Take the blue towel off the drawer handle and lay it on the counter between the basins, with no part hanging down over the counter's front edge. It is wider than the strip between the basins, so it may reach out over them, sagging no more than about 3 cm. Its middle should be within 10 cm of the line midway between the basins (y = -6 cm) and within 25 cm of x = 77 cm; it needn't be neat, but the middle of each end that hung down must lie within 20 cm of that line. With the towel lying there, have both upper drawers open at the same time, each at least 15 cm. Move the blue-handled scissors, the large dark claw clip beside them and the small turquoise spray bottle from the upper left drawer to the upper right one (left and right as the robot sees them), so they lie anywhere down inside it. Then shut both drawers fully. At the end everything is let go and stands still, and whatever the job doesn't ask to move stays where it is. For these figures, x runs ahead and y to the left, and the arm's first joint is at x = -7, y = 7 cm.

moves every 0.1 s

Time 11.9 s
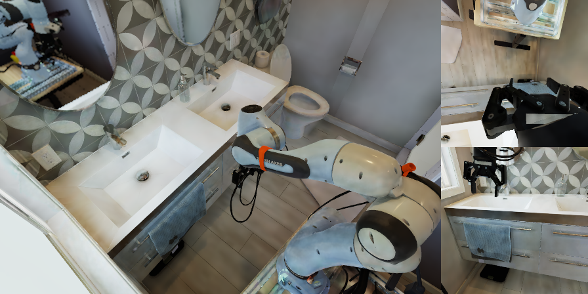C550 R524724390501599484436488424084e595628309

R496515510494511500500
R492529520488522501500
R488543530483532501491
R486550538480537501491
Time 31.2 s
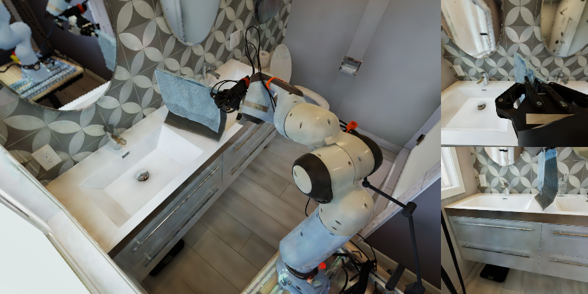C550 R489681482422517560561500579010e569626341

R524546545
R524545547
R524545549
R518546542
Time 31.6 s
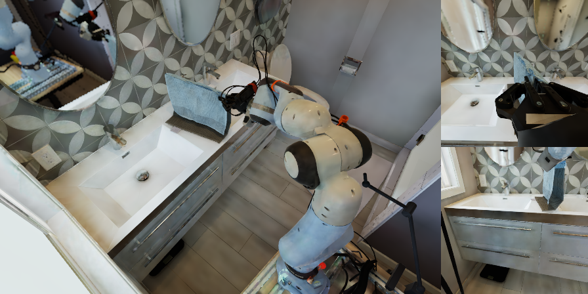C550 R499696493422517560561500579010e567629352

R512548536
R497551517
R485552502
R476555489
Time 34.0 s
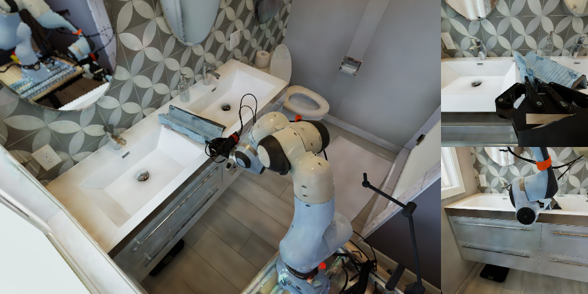C550 R480753474422516561562500579010e553643372

R498504501
R499503502
R500502502
hold
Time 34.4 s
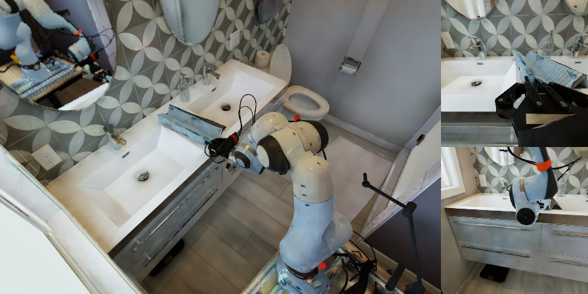C550 R480754474422516561561500579010e552644373

hold
hold
hold
hold
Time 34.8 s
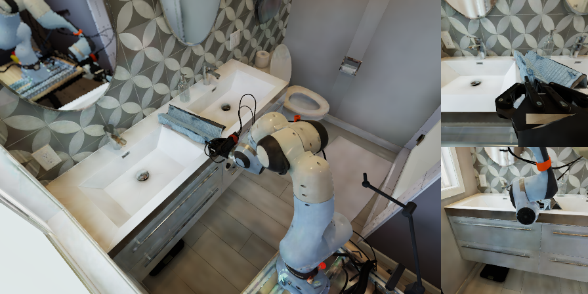C550 R480754474422516561561500579010e552644373

hold
hold
hold
hold
R501500499500500500520
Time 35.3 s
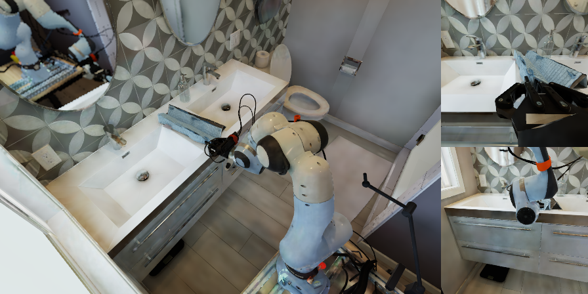C550 R480754474422517561562500579010e552644373

R501500499500500500520
R501499499500500500519
R500499499500500500510
hold
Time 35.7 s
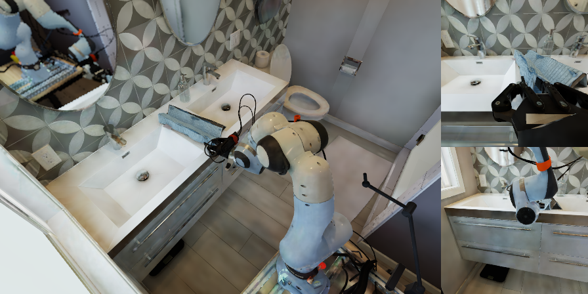C550 R480755474422517561562500579030e552644373

hold
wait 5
R514494489
R528489479
R541486472
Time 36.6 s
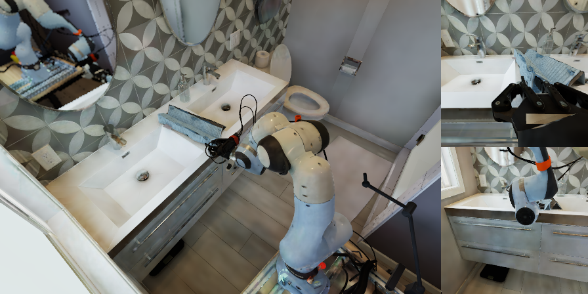C550 R483755472423518561562500578030e553643372

R550481468
R552484476505494494500
R550489483509489487500
R546496496513485480500
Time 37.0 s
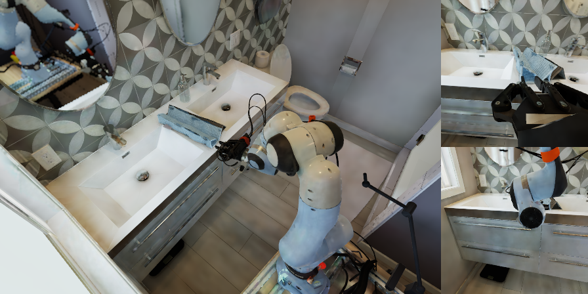C550 R495753467422522558559494581030e559638368

R542504505515482475500
R539511511516481472500
R537515517516480470500
R536517520516480469500
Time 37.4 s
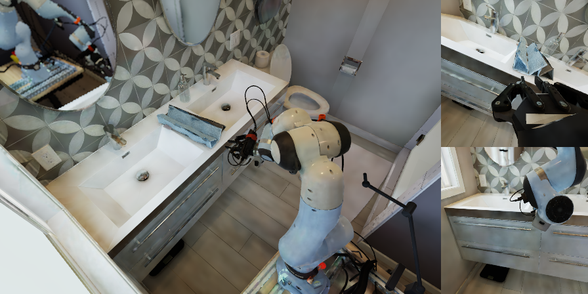C550 R508755470420534548538467586030e562637367

R536520523516480469500
R536524524516479469500
R537527524516479469500
R537529524515479469500
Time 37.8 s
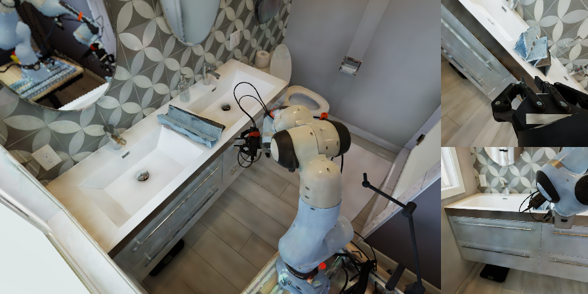C550 R520759476426554540503443582030e563639370

R536530524515479468500
R534532526515479468500
R531534528515479468500
R526541534514480470500
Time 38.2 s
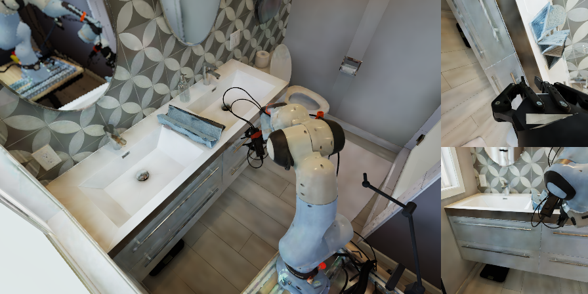C550 R531765484438569537468434568030e560642374

R523547539513481471500
R515556544511483475500
R509563547509484477500
R498564542506489484500
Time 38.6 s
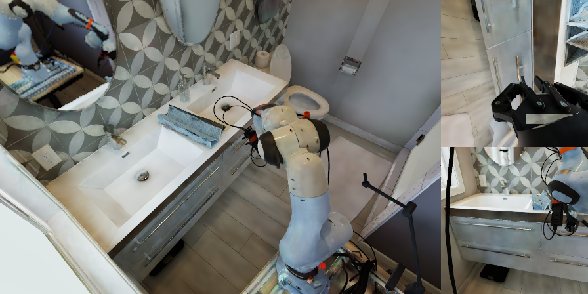C550 R534775493448577538446436555030e556650381

R489563537503493490500
R485555530501496494500
R484547526501497497500
R489532519
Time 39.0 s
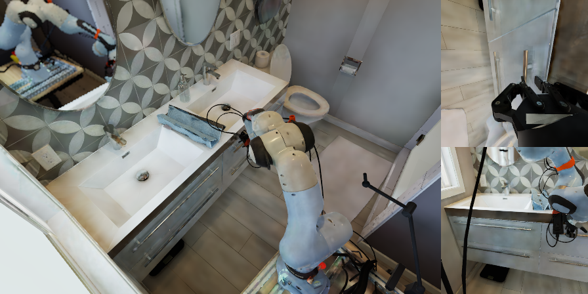C550 R530791501453580537437440550030e550663390

R495520514
R499511510
R500506508
R499504507
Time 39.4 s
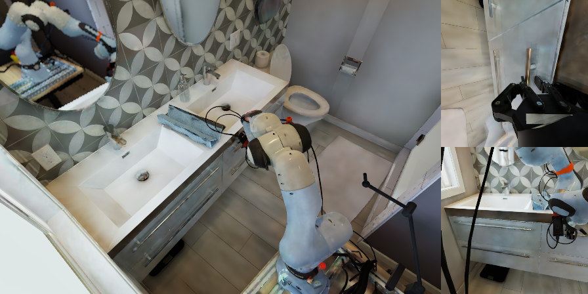C550 R530794503454581537436441550030e549667392

R499504506
R498503505
R497503504
R497502504
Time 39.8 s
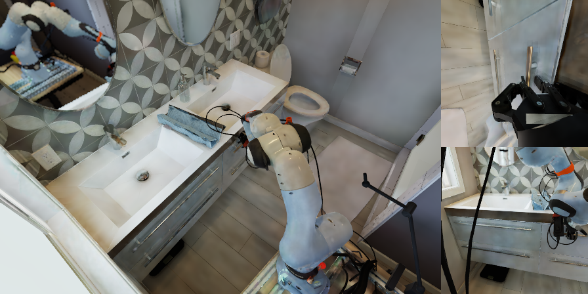C550 R530795503454581537437441550030e549668392

R497501504
R496501503
R496501503
R496500502
R496500502500499502470
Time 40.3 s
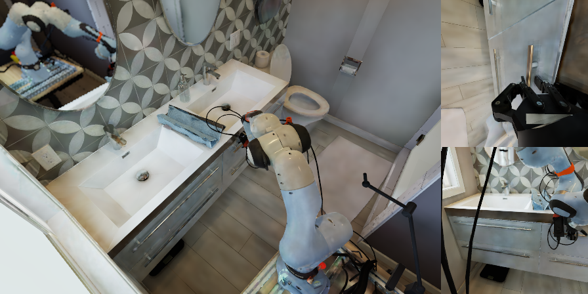C550 R530795504454581537436441550028e549668392

R495500502500500502470
R496500501500500501474
R495498501500499501483
R494493501500499501487
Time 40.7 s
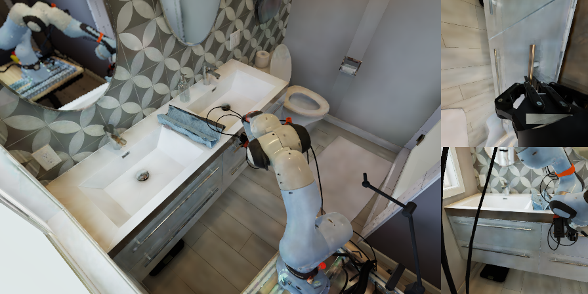C550 R531796504454581537437441550013e550669393

R494493501500499501487
R494493501500499501487
R494493501
R494493501
R494493501
R494493501
R503493494
R511493486
R522492477
R534492467
R536492465
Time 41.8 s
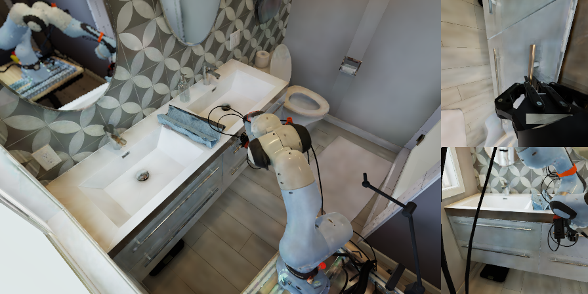C550 R531796503453580538437439549013e550669393

R546492456
R554492449
R557492446
R561492443
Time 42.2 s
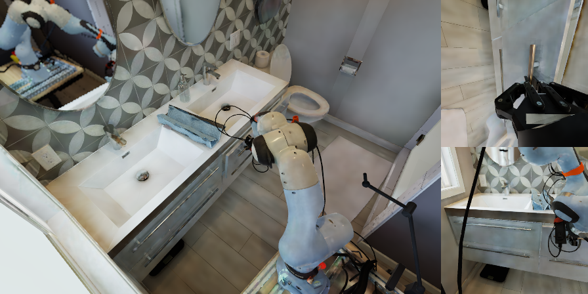C550 R539796497451579538437439548013e554664391

R552492451
R553492450
R552492451
R555492448
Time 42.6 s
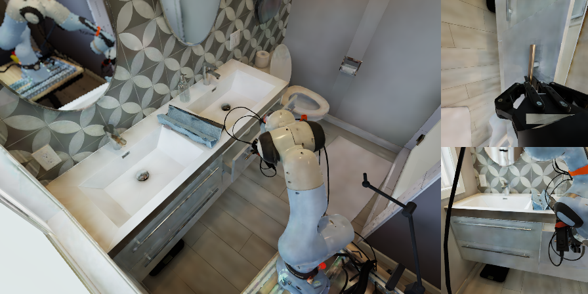C550 R547796490451579537437439548013e558660390

R559492445
R550492452
R551492451
R553492450
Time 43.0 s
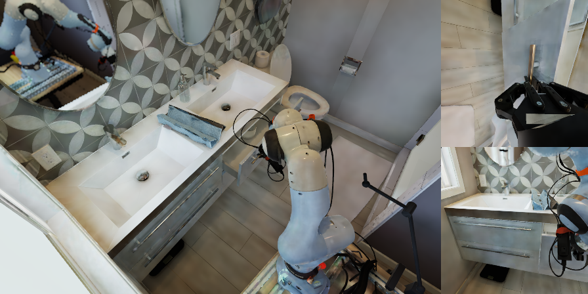C550 R557796482451579537437439548013e562656388

R556492448
R558492445
R561492443
R551492451
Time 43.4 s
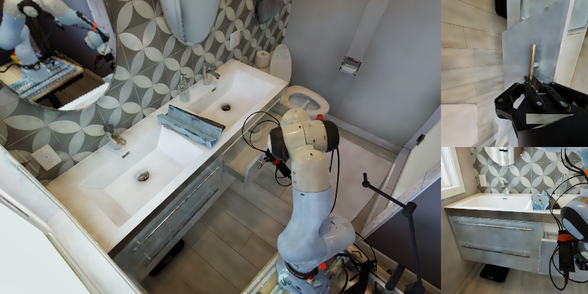C550 R567796474451579537437439548013e566653386

R552492450
R552492451
R554492449
R557492446
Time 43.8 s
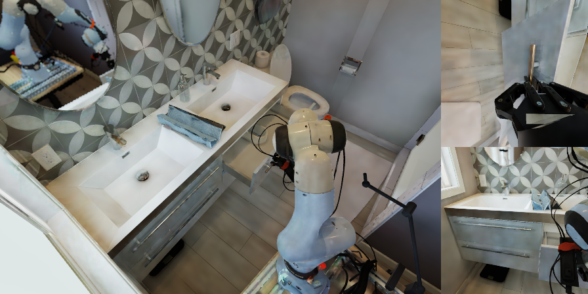C550 R575796467451579537437438548013e570650385

R554492448
R552492450
R548492454
R543492458
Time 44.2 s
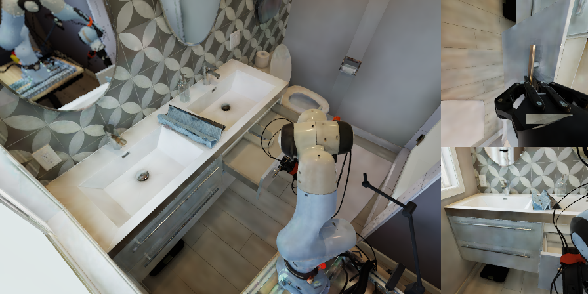C550 R585796459451579537437438548013e573649383

R537492464
R533492467
R530492470
R528492471
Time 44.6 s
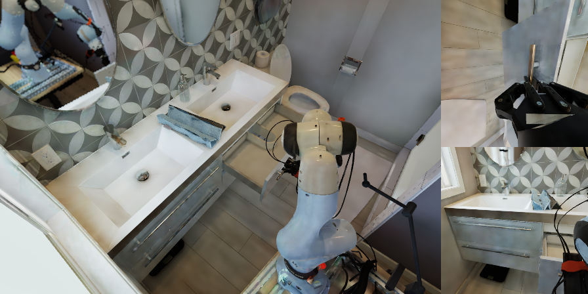C550 R589796456451579537437438548013e575648383

R528492471
R528492471
R529492470
R529492470
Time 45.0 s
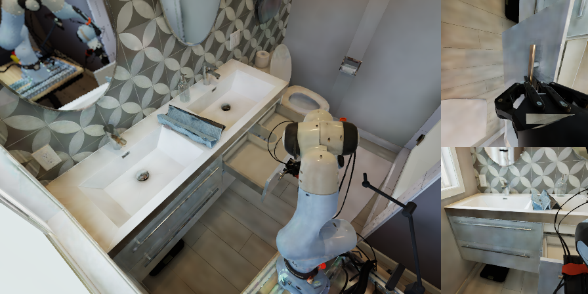C550 R590796455451579537437438548013e576648382

R527492472
R525492474
R523492475
R522492477
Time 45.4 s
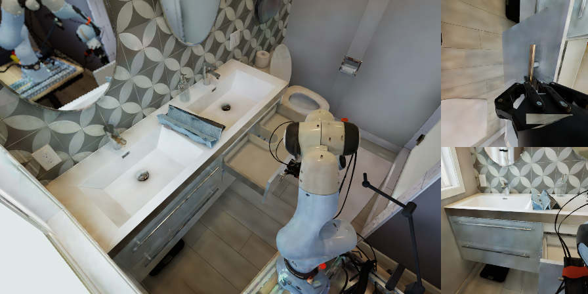C550 R592796453451579537437438548013e577647382

R521492477
R521492477
R521492477
R521492477
R516493483
R511495488
R506496494499502498514
R501497499
R501497499499502498517
